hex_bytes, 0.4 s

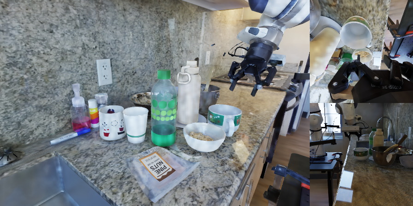R 298 157 584, -40 88 -28, 63 4 -77, 70. Camera 330, 0 32 95, 100 0 0

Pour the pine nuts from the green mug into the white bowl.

8078027FD80080080035D
